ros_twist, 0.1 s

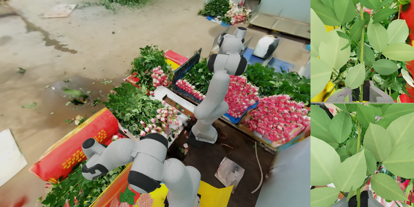R 4 -892 475, 2 -8 -100, -100 -8 -1, 4. L 569 351 224, 1 13 -99, 96 -27 -2, 4. Camera 96 419 1251, 28 -55 -79, -89 -45 0

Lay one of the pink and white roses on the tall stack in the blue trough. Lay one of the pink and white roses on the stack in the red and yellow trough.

right_twist: {linear: {x: -0.276, y: -0.074, z: -0.004}, angular: {x: 0.07, y: 0.00, z: -0.43}}
right_gripper: {position: 0.002}
left_twist: {linear: {x: -0.002, y: 0.001, z: -0.148}, angular: {x: 0.03, y: 0.01, z: 0.02}}
left_gripper: {position: 0.003}
